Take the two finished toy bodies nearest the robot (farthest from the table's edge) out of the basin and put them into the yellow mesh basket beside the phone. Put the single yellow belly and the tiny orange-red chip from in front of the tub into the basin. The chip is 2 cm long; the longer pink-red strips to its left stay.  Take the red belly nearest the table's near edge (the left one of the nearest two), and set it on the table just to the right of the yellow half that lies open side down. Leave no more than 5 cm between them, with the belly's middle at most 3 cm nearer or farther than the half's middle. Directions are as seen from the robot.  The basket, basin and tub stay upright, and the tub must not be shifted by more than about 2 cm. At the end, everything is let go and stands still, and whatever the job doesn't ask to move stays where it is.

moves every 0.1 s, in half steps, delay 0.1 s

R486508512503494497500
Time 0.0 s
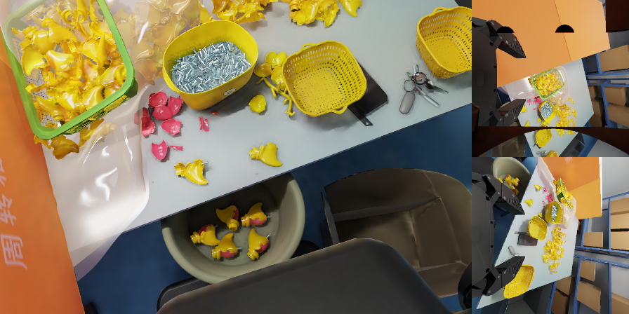C572 R601620317448558563576497565108e615635219 L406558282496583556600503503108e415523175

R471518527506486495500
R445534546511474493495
R424546559514464488500e504498501
R402554563515456486492e517490507
R397560557516452482494
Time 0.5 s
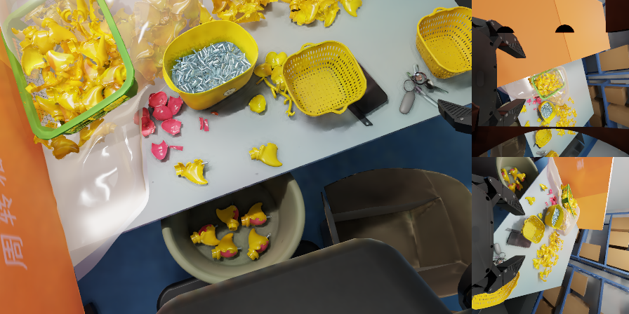C572 R589626328441557557560484578104e615636222 L406558282496583556600503503108e415523175

R387560550518450482492
R382560544518450482494
R385554530518450480493
R391548522519448479495
R397542511518448474493
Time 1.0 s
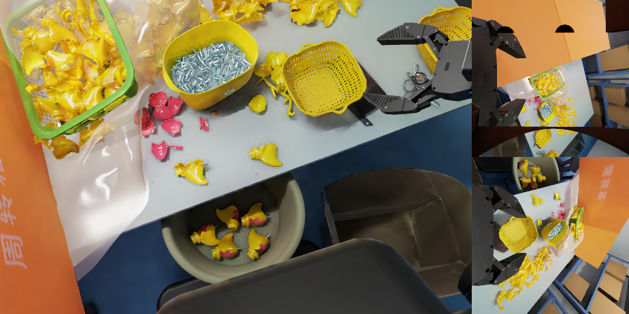C572 R561639339430560539517461590094e620633232 L406558282496583556600503503108e415523175

R403538504519446470495
R404532494521444471493
R404532492521446471495
R403530484521446471494
R401526477521446471500
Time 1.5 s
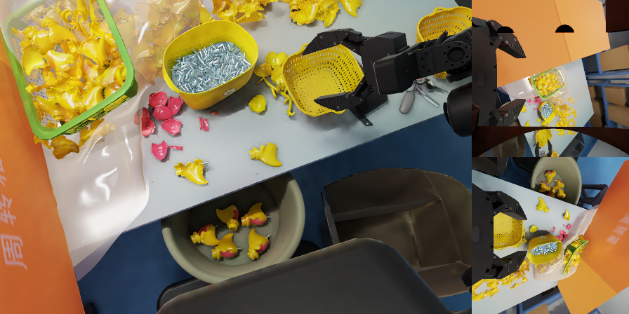C572 R536648338433572518464447577086e624626254 L406558282496583556600503503108e415523175

R398524470521446473494
R396520465522448475495
R387520458520452475494
R376520453519454479500
R369522449519452479495
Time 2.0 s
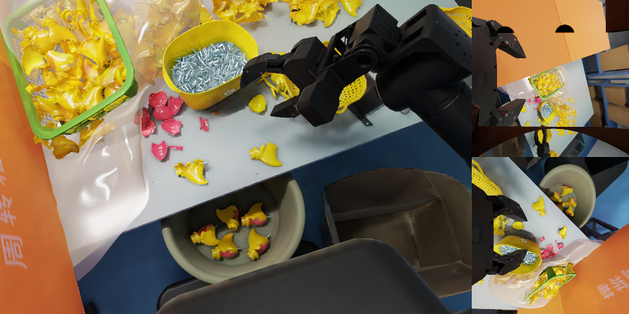C572 R511655329448585505424451542079e612624275 L406558282496583556600503503108e415523175

R373526452519450477500
R374528452520446475494e379482577
R382530456523446473495e375466576
R397534467525446472493
R403536469523444471495
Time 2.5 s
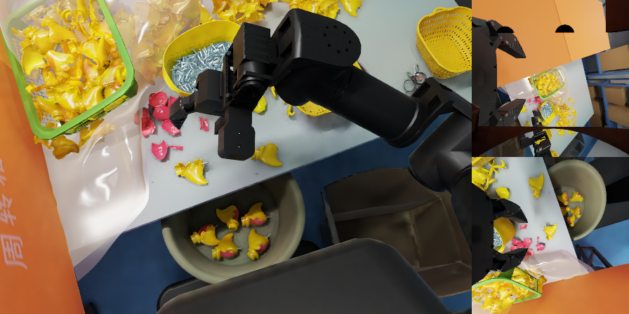C572 R481663317467594502406467495072e583622292 L406558282496583556600503503108e415523175

R417536477521446471500
R424536482523446471500e373424535
R445534490523454473500e392420526
R463530499522458475500
R480518503510476486500
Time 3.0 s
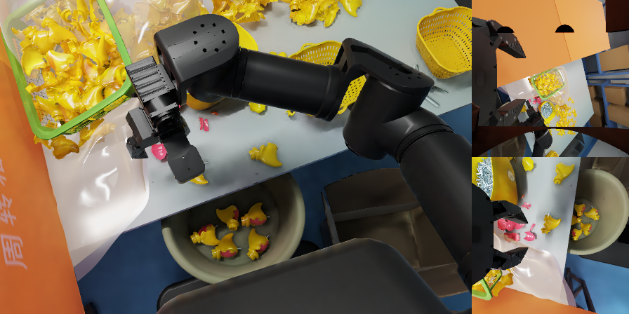C572 R463673311487599509415494448068e554609300 L406558282496583556600503503108e415523175

R493504502504494495500
R501500504
hold
hold
hold
R496518505501500496485
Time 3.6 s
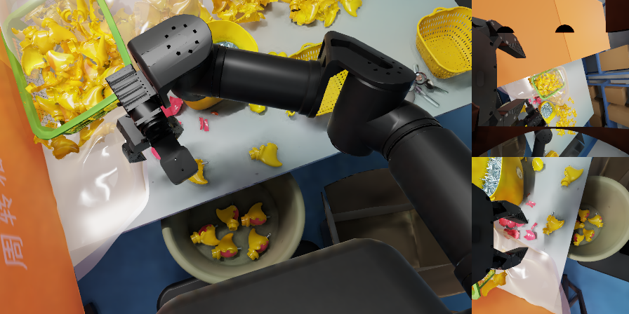C572 R462674311491599512418499443068e547606300 L406558282496583556600503503108e415523175

R495534511503500490485
R497546511503500490485
R495548509502500494492e475488494
R500544508e486490498
R503534511
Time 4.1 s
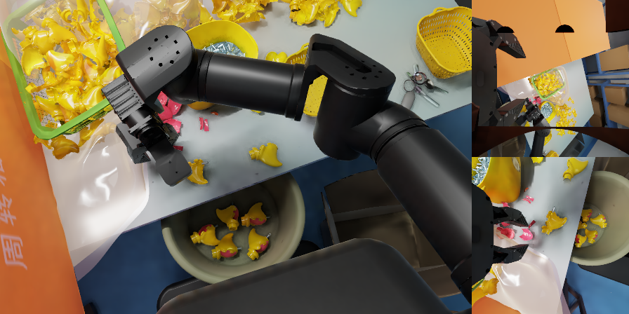C572 R460683313495599512418503443051e542605298 L406558282496583556600503503108e415523175

R502518507
R502506501
hold
hold
R500502500500500500460
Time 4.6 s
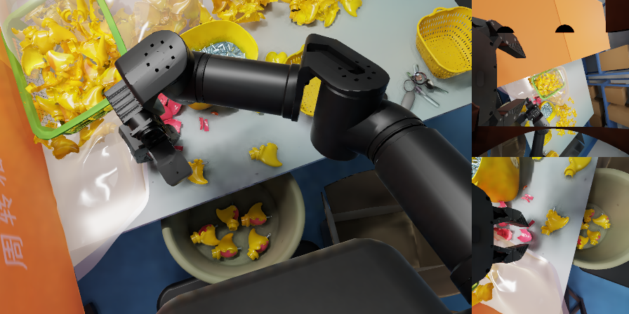C572 R460687314496599513418504443050e540604297 L406558282496583556600503503108e415523175

R500502500500500500460
R500500500500500500460
R500500500500500500465
R500502500500500500464
R500502500500500500464
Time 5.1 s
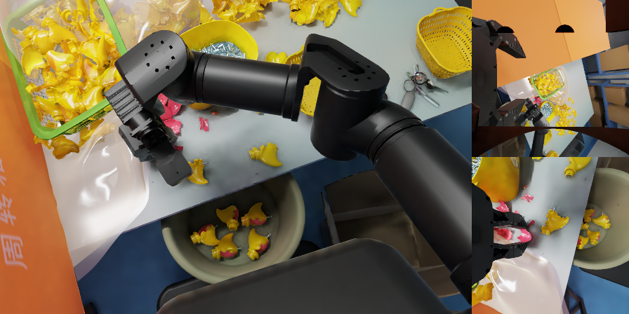C572 R460687314496599513418504443037e541604298 L406558282496583556600503503108e415523175

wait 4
R501480496
R502458494
R533438495499504502490
R565430500501508502490
R603448504501508502490e625490542
R621466499e638484535
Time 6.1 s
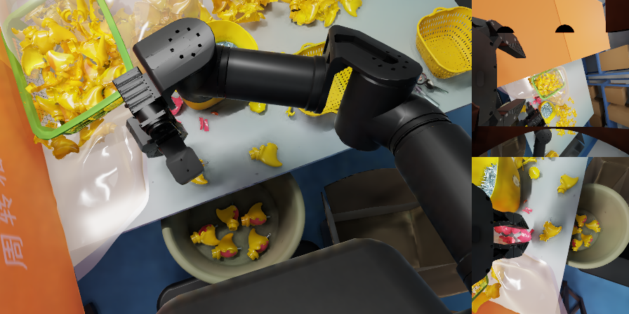C572 R469676313497599513416504446037e553604302 L406558282496583556600503503108e415523175

R640478506502504501490
R639484504
R635488501500504500490
R636488499e632470485
R636490499500504500490e631464474
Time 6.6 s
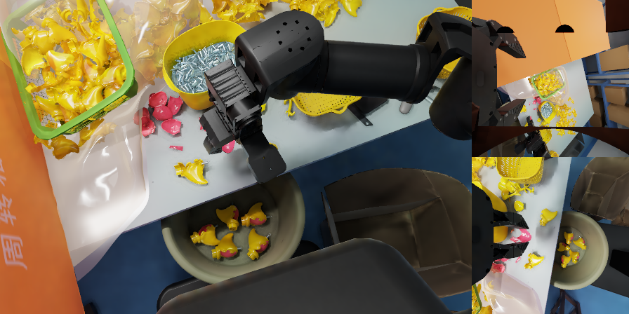C572 R502672313496599513414504449037e587601304 L406558282496583556600503503108e415523175

R639492502
R631502501500506500490
R622508503500508500490
R587516501501508498490
R554522500501506498490
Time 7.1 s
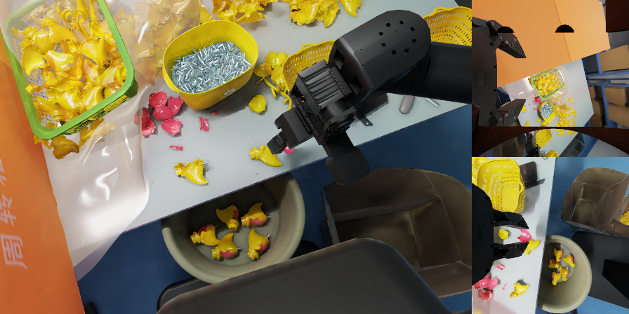C572 R534673313497599513412504453037e614594295 L406558282496583556600503503108e415523175

R521514498
R509504498
hold
hold
R503514505
R506530508
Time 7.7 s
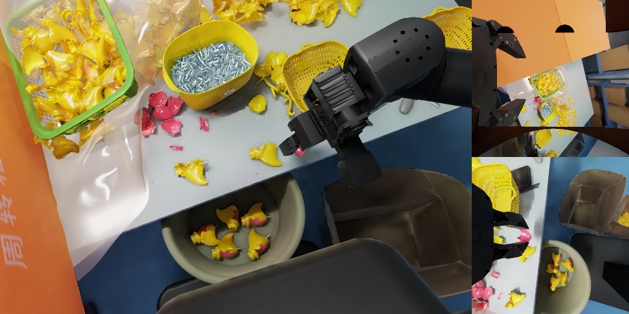C572 R538676313498599513411504454037e618594292 L406558282496583556600503503108e415523175

R507540506
R503542505
R499536504
R499530502
R500516500500500500514
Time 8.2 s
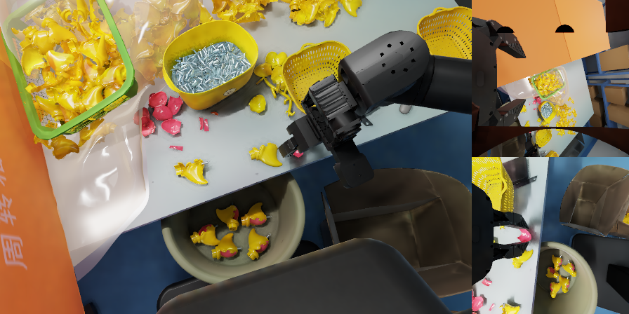C572 R539685315498599514411504454037e617596292 L406558282496583556600503503108e415523175

R500506500500500500513
R498500501502500501511
R499498502502500501505
R499498498
hold
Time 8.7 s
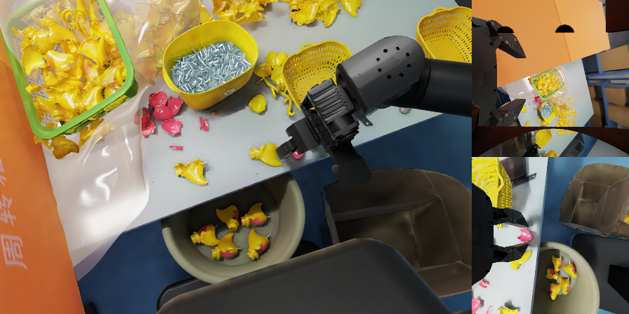C572 R539686315498599514411504454048e617597292 L406558282496583556600503503108e415523175

hold
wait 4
R501482498
R501462496
R489450480495514494506
R477450464491526489506
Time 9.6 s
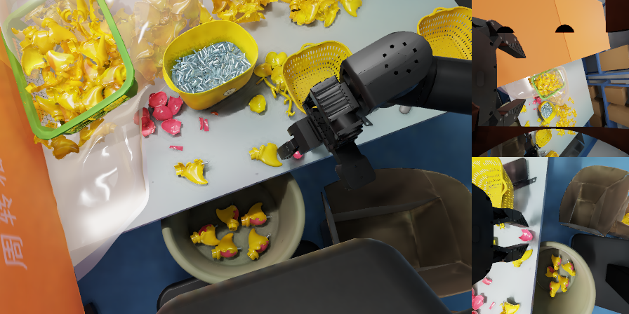C572 R540682313499599513410505457048e617597292 L406558282496583556600503503108e415523175

R452480429490526491509
R438508406492524493507
R434532384490518493508
R436540385492514493505
R438544387492514493507
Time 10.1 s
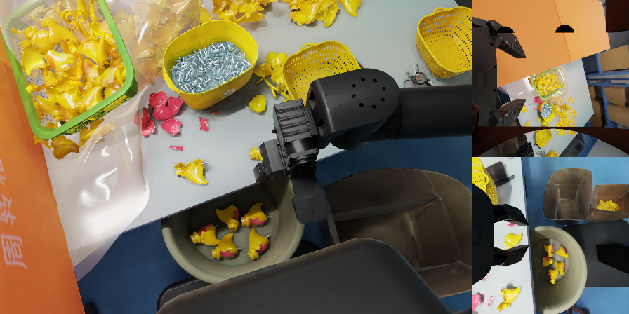C572 R528681295510599506403511478059e608604294 L406558282496583556600503503108e415523175

R439546388490516493505
R442556393488520492509e411552505
R445564396486526490507e406548501
R471582437489526486506
R489598466489526486500
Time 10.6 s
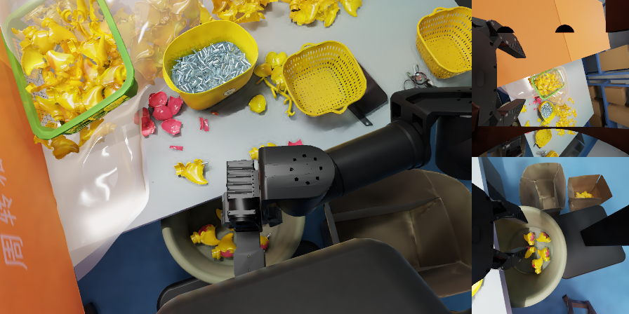C572 R514694271517598494402517497069e589618294 L406558282496583556600503503108e415523175

R511602484495518490500
R517598484497504497500e491516489
R519574487e492504498
R516552494
R504524499
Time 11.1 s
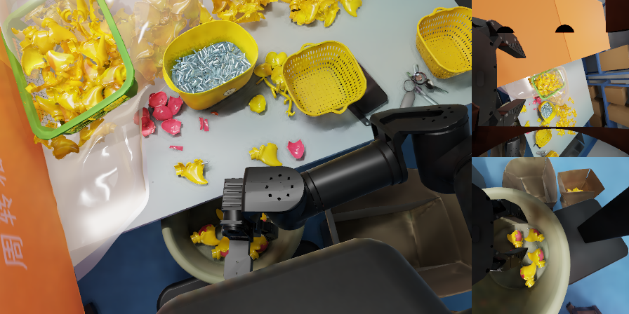C572 R516716267521597489403522506071e585624291 L406558282496583556600503503108e415523175

R502510499
hold
hold
R501514496500500500495
R506528495500500500495
R513546491501500498495
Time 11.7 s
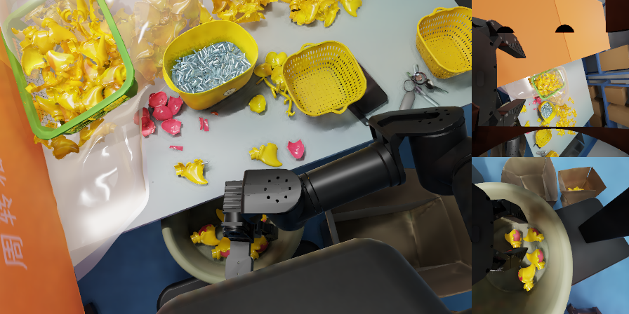C572 R516719267521597489403522505069e584625290 L406558282496583556600503503108e415523175

R515558490
R514552489
R512542493
R507532496
R507528496
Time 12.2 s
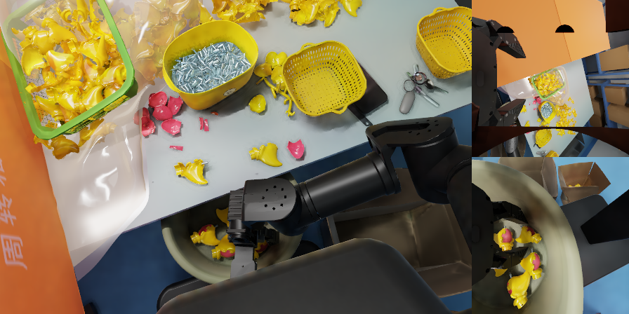C572 R519731265521597489403522506066e583628287 L406558282496583556600503503108e415523175

R503516497
R503506497
hold
hold
hold
R502500499500500500460
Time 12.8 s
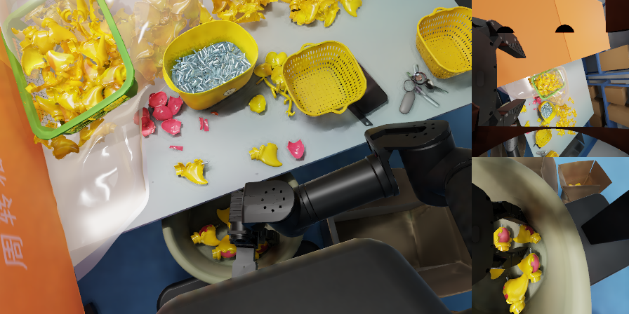C572 R520733265522597489403522506066e583629287 L406558282496583556600503503108e415523175

R502500499500500500460
R500500500500500500460
R499500502500500500460
R500500500500500500460
R500500500500500500460
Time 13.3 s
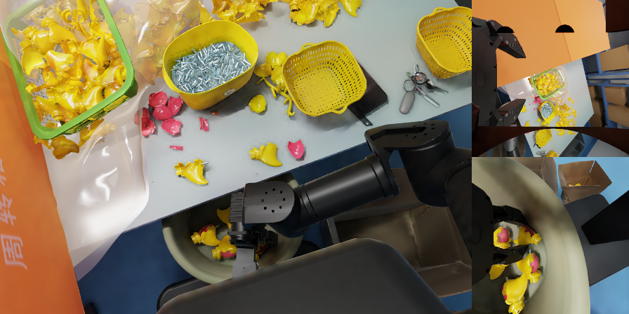C572 R520733264522597489403522505055e583629287 L406558282496583556600503503108e415523175

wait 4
R499480502
R499458502
R497422503501500502490
R496396505503500505490
R497380518505500512490
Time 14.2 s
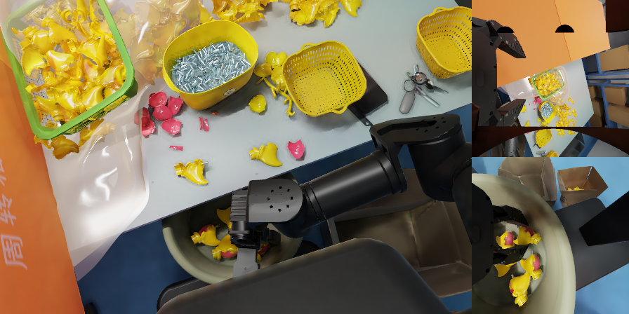C572 R521723264522597489403523506055e587626289 L406558282496583556600503503108e415523175

R502374530508500517490
R512376550508500517490
R519380562508498517490
R525392583510500515490
R528402594511500514490
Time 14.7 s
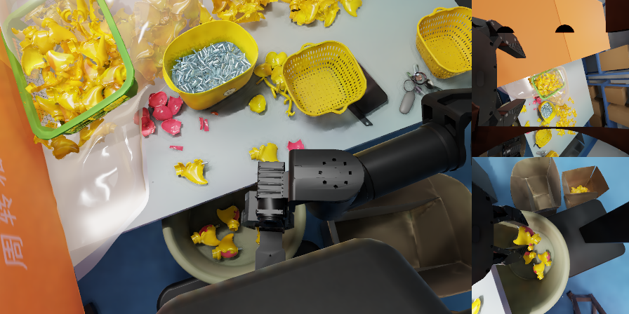C572 R524694274510599494401510505055e603612293 L406558282496583556600503503108e415523175

R533414606511502514490
R535420613509502513490
R540430618509502511490
R542438625509502511490
R546446626507502511490
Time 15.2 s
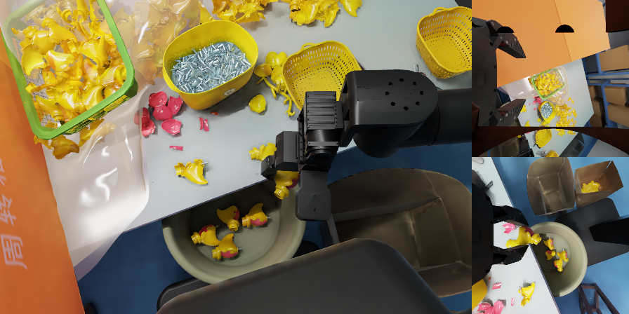C572 R532675298499600499400499504055e619595291 L406558282496583556600503503108e415523175

R545450630508502509490
R545452628508504509490
R546452626506504508490
R547456629506502508490
R545458630507502511490
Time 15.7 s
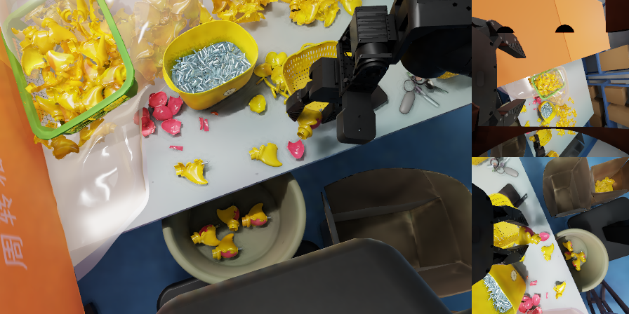C572 R544663328491600504400491504055e624586288 L406558282496583556600503503108e415523175

R540466618507502511490e483506516
R538472611509502513490e478512518
R526494581508502515490
R519508556506502514490
R510510524504500507490
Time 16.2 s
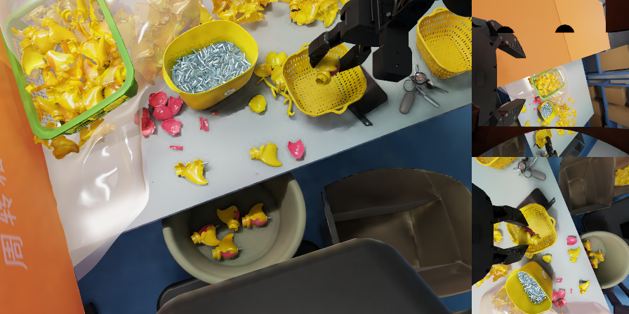C572 R553658353480597510402480503055e621587291 L406558282496583556600503503108e415523175

R504502507
hold
hold
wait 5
R494520500
R489540501
